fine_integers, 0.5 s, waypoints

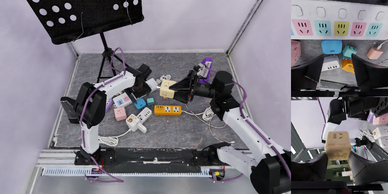R 223 -78 312, 28 96 -6, -6 -4 -100, 57. L 330 67 65, 23 5 -97, 58 -81 9, 75. Camera -108 15 850, 49 3 -87, 1 -100 -3
22311,-7789,31209,-16100,2689,-1776,5730,33009,6720,6472,29426,9696,3647,7473

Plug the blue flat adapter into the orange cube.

22456,-7805,30877,-16144,2734,-1732,4354,32431,8386,6244,30383,9404,3653,7584
